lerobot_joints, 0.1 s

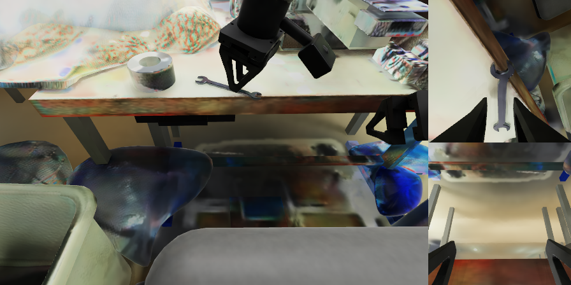R joints 48 77 110 -142 21 -68 -90, 318 -245 -38, 57 1 -82, -2 100 0, 89. L joints -120 40 -84 -119 20 38 -81, 376 25 20, 13 20 -97, -87 49 -1, 26. Torso joints 240. Base. Camera 60 64 214, 68 1 -74, 0 -100 -2
{"right_j1.pos": 47.7, "right_j2.pos": 76.8, "right_j3.pos": 110.4, "right_j4.pos": -142.3, "right_j5.pos": 20.9, "right_j6.pos": -68.0, "right_j7.pos": -89.9, "right_grip.pos": 99, "left_j1.pos": -120.4, "left_j2.pos": 40.1, "left_j3.pos": -83.7, "left_j4.pos": -118.9, "left_j5.pos": 20.4, "left_j6.pos": 38.1, "left_j7.pos": -81.1, "left_grip.pos": 29, "t1.pos": 240.0, "forward.pos": 0.0, "left.pos": 0.0, "turn_left.pos": 0.0}

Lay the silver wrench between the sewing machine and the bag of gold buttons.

{"right_j1.pos": 47.7, "right_j2.pos": 76.8, "right_j3.pos": 110.4, "right_j4.pos": -142.3, "right_j5.pos": 20.9, "right_j6.pos": -68.0, "right_j7.pos": -89.9, "right_grip.pos": 99, "left_j1.pos": -120.5, "left_j2.pos": 39.7, "left_j3.pos": -84.7, "left_j4.pos": -118.4, "left_j5.pos": 21.0, "left_j6.pos": 38.0, "left_j7.pos": -80.0, "left_grip.pos": 30, "t1.pos": 240.0, "forward.pos": -0.1, "left.pos": 0.0, "turn_left.pos": 0.0}
